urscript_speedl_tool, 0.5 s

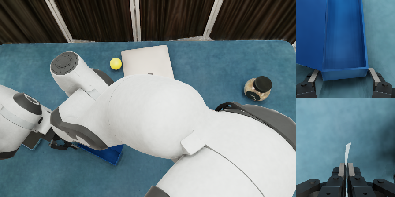R -199 774 272, 0 100 0, -31 0 -95, 2. L -269 841 175, 57 78 -23, -45 7 -89, 49. Camera 866, -1 93 38, 100 1 0

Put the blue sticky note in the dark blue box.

speedl(in_tool([0.000, -0.001, -0.038, 0.00, 0.00, 0.00]), a=5) # right
rq_move(255) # right
speedl(in_tool([0.000, 0.000, 0.000, 0.00, 0.00, 0.00]), a=5) # left
rq_move(227) # left
